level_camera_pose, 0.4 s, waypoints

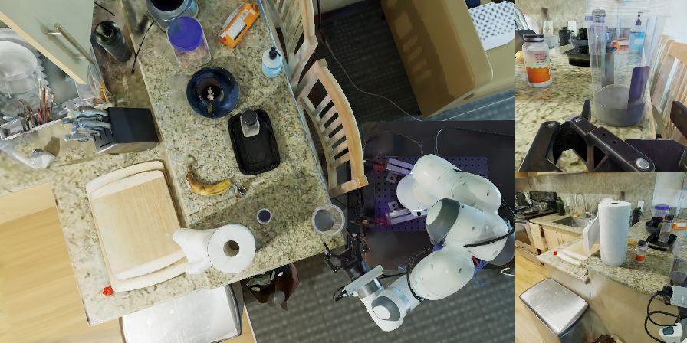R 269 1512 -30, -53 5 85, 85 -1 53, 86. Camera 1557, 1 99 12, 100 -1 0
R567878243447505585585499553086

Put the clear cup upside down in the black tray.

R557879257447505585585500553087
